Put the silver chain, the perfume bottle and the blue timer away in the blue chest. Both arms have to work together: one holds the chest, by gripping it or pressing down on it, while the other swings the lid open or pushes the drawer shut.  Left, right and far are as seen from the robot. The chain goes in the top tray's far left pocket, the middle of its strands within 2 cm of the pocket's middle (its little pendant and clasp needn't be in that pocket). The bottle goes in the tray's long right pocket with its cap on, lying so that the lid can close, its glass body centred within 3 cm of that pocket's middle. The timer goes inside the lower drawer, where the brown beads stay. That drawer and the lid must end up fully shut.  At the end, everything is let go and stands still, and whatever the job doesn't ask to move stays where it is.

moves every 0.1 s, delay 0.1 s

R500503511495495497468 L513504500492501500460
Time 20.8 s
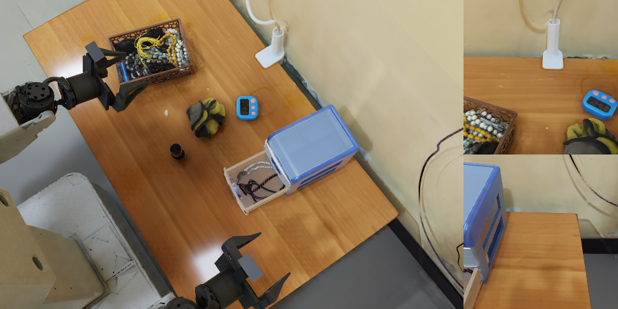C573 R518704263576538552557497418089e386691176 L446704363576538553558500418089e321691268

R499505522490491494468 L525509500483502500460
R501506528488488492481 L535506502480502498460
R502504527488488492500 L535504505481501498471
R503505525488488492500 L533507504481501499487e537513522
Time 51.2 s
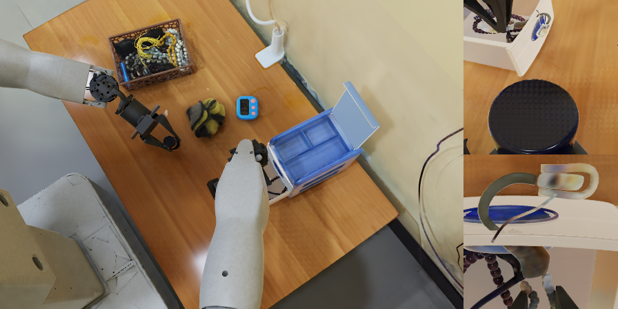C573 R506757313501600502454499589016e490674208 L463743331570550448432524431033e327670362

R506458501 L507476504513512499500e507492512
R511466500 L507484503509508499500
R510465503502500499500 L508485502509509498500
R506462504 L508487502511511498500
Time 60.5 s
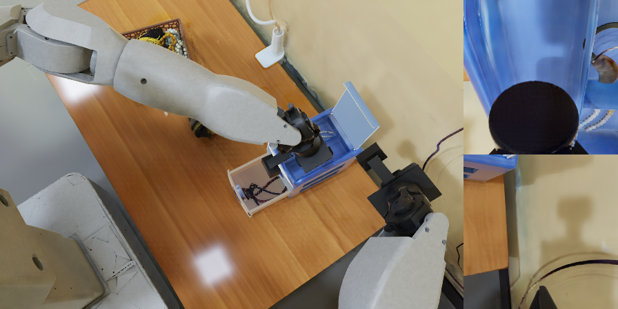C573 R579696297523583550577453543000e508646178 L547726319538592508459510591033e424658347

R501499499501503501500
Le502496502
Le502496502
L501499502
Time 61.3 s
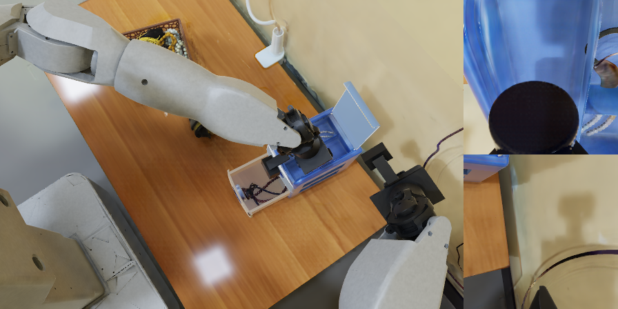C573 R579696296523583550578453542000e508646177 L547727318538592508459509591033e424657347

hold
hold
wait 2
L501506501
L502512502501499500500
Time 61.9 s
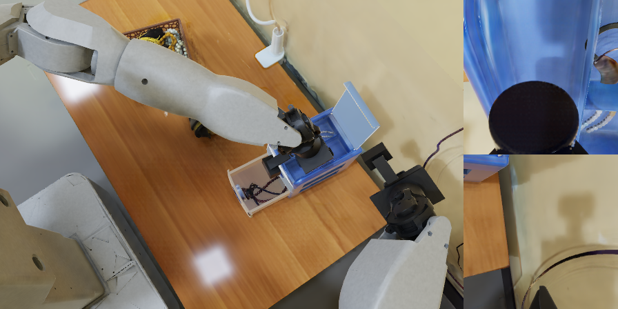C573 R579696296523583550578453542000e508646177 L548728319538592508459509591033e425657346

L502515503
L503515498500499500500
L502513496
L500512496
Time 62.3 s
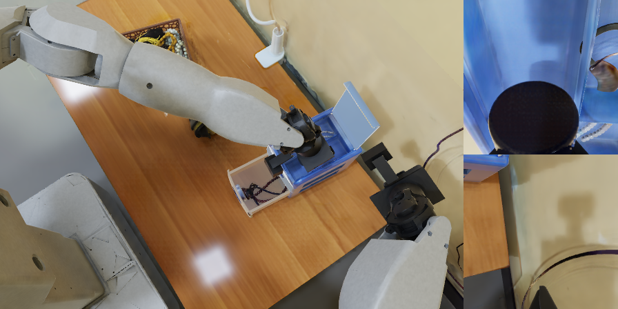C573 R579696296523583550578453542000e508646177 L549731321539592509457509590033e426657345

L498509497
L498508498
L499508498
L499508499
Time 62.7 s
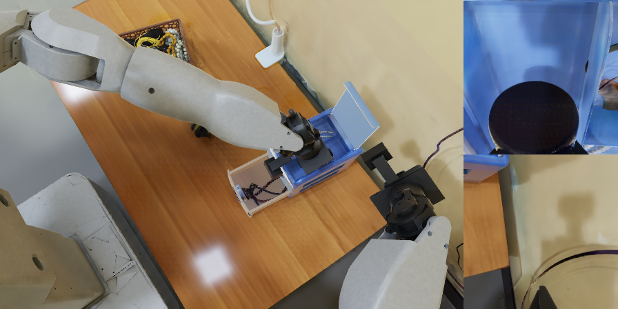C573 R579696296523583550578453542000e508646177 L549734321539592509457509590033e426658344

L499508498
L499509497
L499508497
L499505497
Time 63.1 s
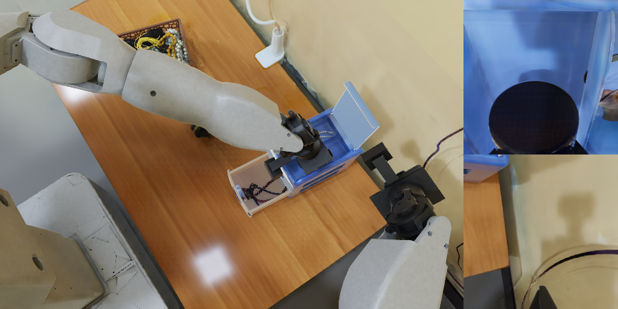C573 R579696296523583550578453542000e508646177 L549736320539592509457509590033e426658343

L499503498
L499502498
L499502498
L499501498
L499501499
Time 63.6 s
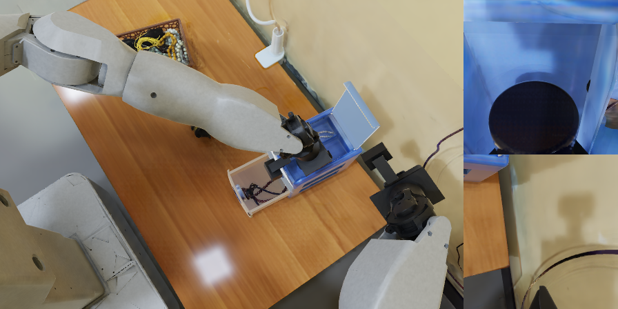C573 R579696296523583550578453542000e508646177 L549737320539592509457509590033e426659342

hold
hold
hold
L500500500500500500514
L500500500500500500506
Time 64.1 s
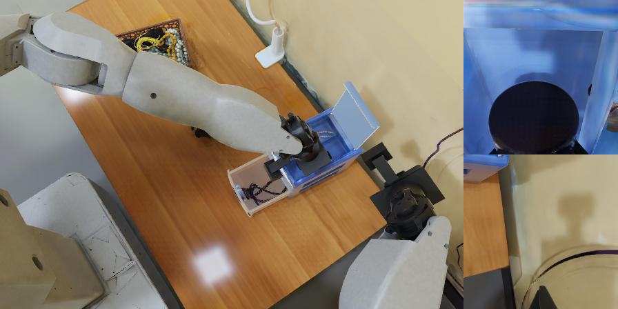C573 R579696296523583550578453542000e508646177 L549737320539592509458509590036e426659342

hold
hold
hold
hold
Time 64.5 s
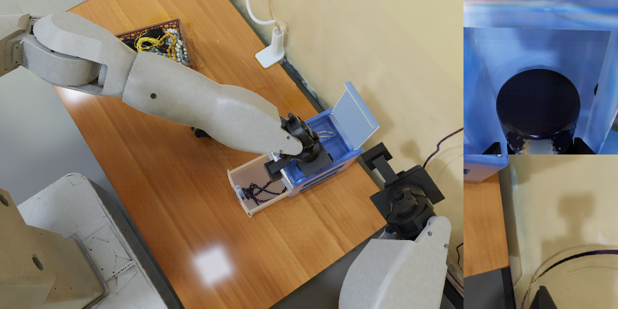C573 R579696296523583550578453542000e508646178 L549737319539592508458510590039e426659343

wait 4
R492493511500500500540 L499490500
R485486522500500500540 L497481500
R480481531501499500539 L496475501
R479478536502499500519 L496475504499499500500
R480480534501499500507 L496476506
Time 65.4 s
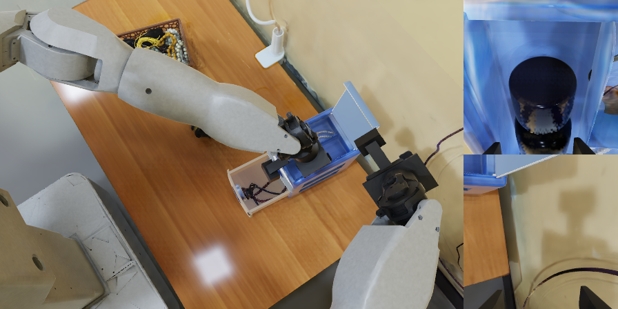C573 R574690305524583550579453540048e509646182 L547731319537592510457508590039e424658345

R481482531 L495476505499498500500
R482486534 L486485513499493501500
R483490537 L480492522498488501500
R484494534 L478498525498488501500
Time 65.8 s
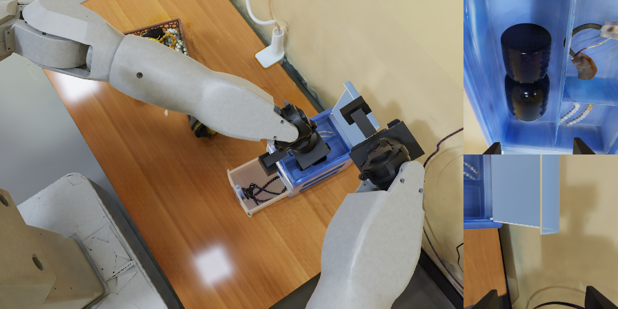C573 R567685317524583550578453541049e510647190 L543722323536592512449509586039e421658350

R487504533 L474504525498488503500
R492512533 L474503524498487503500
R494516533 L475502524497487502500
R494510522 L476499524497487502500
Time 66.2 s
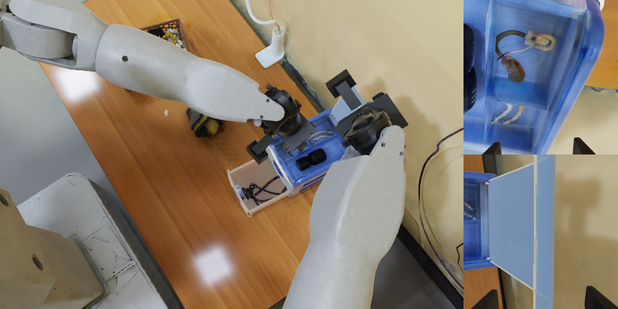C573 R564689329523583550578453541049e510649200 L534723334530594516434508575039e414660355

R496502511e496506511 L474500527498485502500
R501498502e498504503 L476501524498487502500
R504498498 L476505523498486502500
R501501499 L475508525498484503500
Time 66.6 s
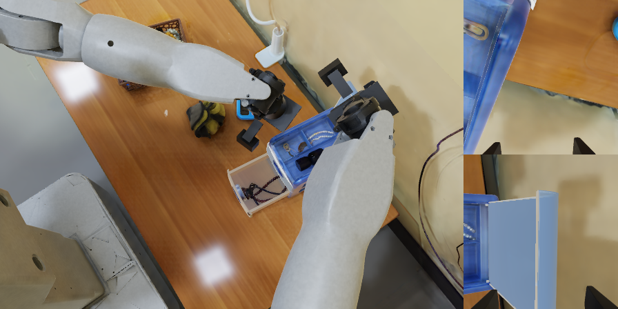C573 R562689333523583551578453541049e509651204 L523723345522595520419507558039e406662360

L482507517498488502500
L484514516498487502500
L485519517497483502500
L484526518497481503500
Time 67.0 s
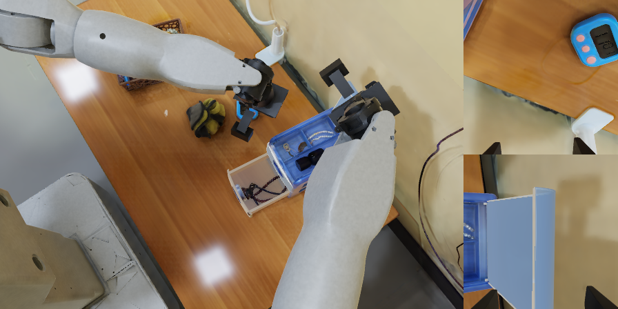C573 R562689333523583551578453541049e509651204 L517728353515596522408505539039e402664360

L482530519497481504500
L483531517497480504500
L485529515497480503500
L489532513497485503500
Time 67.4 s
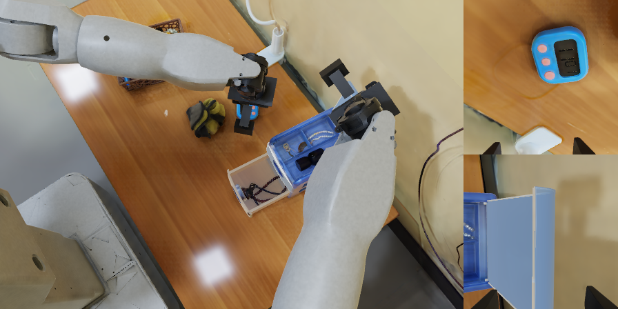C573 R562689333523583551578453541049e509651204 L511738360505597522401502515039e401667357

L492533510498489502500
L495527507499492501500
L499523503499496500500
L502519502
